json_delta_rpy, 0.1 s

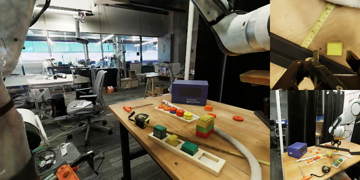R 547 -334 54, -3 -2 -100, 65 76 -4, 52. Camera 61 -307 261, 64 74 -21, 75 -66 -3

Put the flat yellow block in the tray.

{"arm": {"position": {"x": 0.1, "y": 0.4, "z": 0.2}, "rotation": {"roll": 0.2, "pitch": -0.2, "yaw": -0.3}}}
